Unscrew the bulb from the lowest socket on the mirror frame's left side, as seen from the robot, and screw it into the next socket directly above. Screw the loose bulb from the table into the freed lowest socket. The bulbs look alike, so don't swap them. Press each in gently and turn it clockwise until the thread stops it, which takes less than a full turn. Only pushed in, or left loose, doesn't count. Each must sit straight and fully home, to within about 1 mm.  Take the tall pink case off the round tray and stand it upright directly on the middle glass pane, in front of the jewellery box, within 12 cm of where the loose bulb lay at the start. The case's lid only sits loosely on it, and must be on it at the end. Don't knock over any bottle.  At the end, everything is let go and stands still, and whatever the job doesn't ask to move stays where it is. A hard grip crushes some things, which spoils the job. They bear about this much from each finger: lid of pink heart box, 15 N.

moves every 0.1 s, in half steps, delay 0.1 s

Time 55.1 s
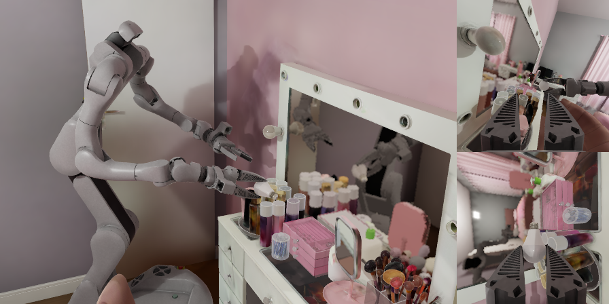C520 R528695668587536532467593486060e374663666 L513687727552513416422467446074e400637834

R489492579505484489500
R491498551503490495500
R492498549503490495500
R492490565504488491500
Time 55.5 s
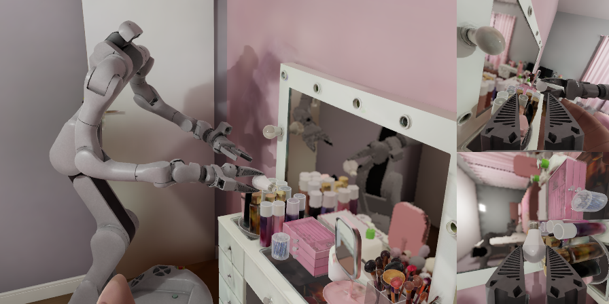C520 R527694680587530540473595486060e373663667 L513687727552513416422467446074e400637834

R490490577504484491500
R494494550503490495500
R496494547503490495500
R495490553502490492500
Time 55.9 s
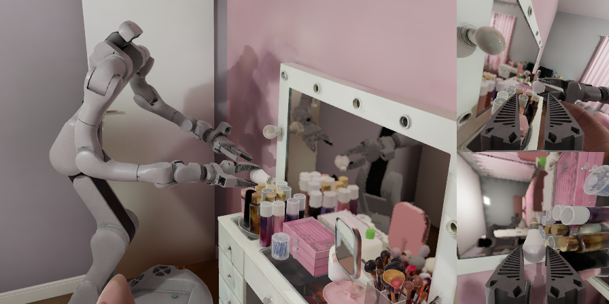C520 R525693690585525547479597486060e373663667 L513687727552513416422467446074e400637834

R495490553502490492500
R497490543503492493500
R497494534503492495500
R497496530502494496500
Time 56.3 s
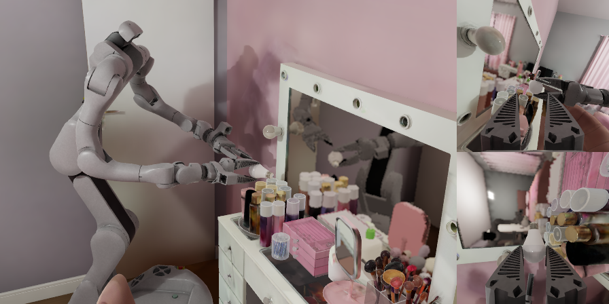C520 R525691700583520552485598487060e373663668 L513687727552513416422467446074e400637834

R499494526502494496500
R499494522
R500496518
R499496517499496497500
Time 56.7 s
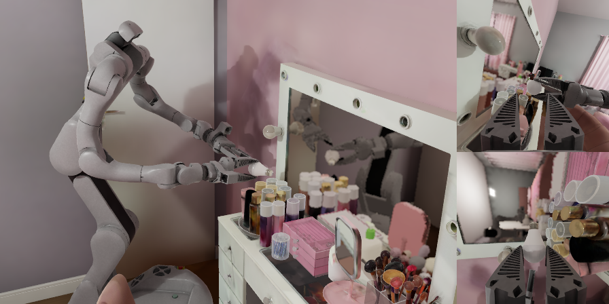C520 R524691704582519554486598487060e374663668 L513687727552513416422467446074e400637834

R499494515
R499496515502496496500
R499496517
R499498511
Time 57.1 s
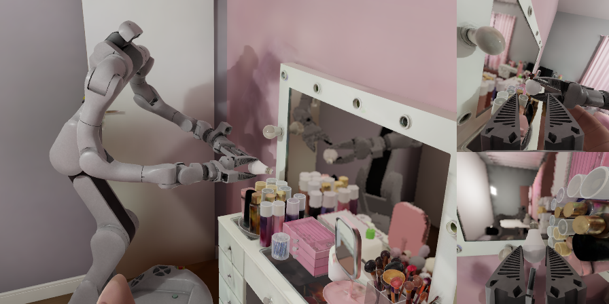C520 R524690706581517556488598487060e374663668 L513687727552513416422467446074e400637834

R499496506
R500496504
R500498504
R500498504
R500496504
R501498503
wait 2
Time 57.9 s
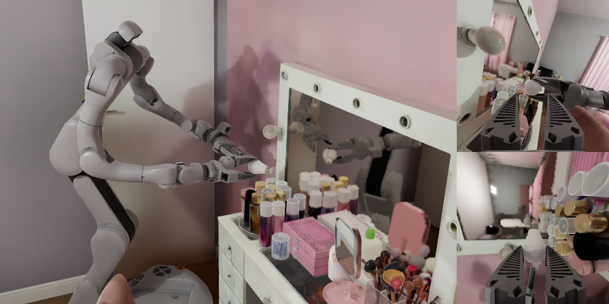C520 R524690706581517556488599487060e374663668 L513687727552513416422467446074e401637834

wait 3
L516502476
L533506454
L544506448
L543502456
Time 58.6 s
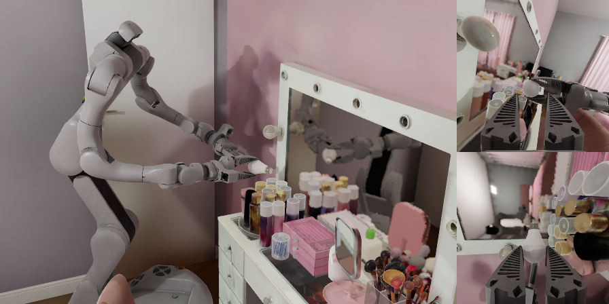C520 R524690706581517556489599487060e374663668 L517688720552513415422467447074e404641831

L535502463
L530504470502498501500
L524504478
L517504482
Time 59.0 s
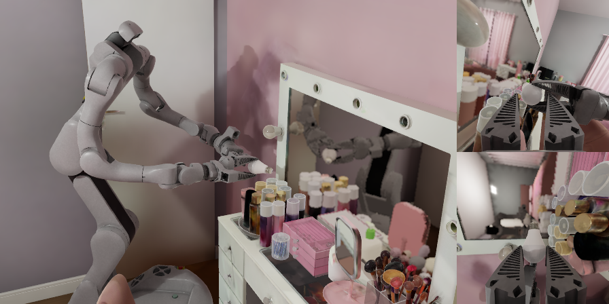C520 R524690706581517556489599487060e374663668 L523688713552513416422466447074e409645826

L513506486
L512506488
L511506492
L508506493
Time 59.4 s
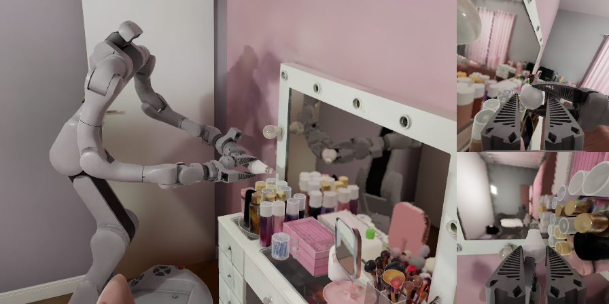C520 R524690706581516556489599488060e374663668 L525689710552513416422466447074e411646824

L508506493e501510489
L509506491
L508504493
L504502495
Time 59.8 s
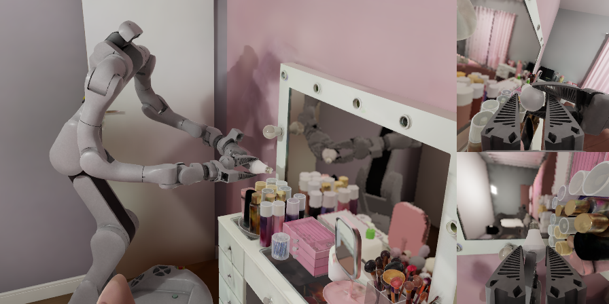C520 R524690706581516556489599488060e374663668 L526689709553513416423467446074e412648823

L502504496500500500495
L501504498500500500495
L498502499500500500489
L498500499500500500489
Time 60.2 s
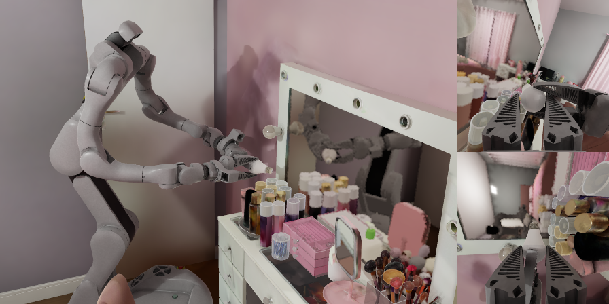C520 R524690706581516556489599488060e375663668 L526689708553513416423466446066e412648822

L500502500503500499489
L502502501503500499489
L499500502500500500495
L499500502500500500495
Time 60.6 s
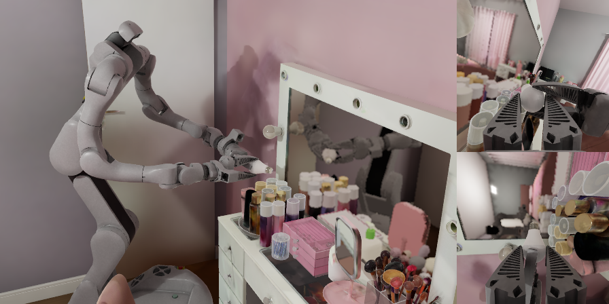C520 R524690706581516556489599487060e375663668 L527689708553513416423467446064e412648822

L500502500500500500495
L500502500500500500505
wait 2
R500500500500500500521
R500500500500500500521
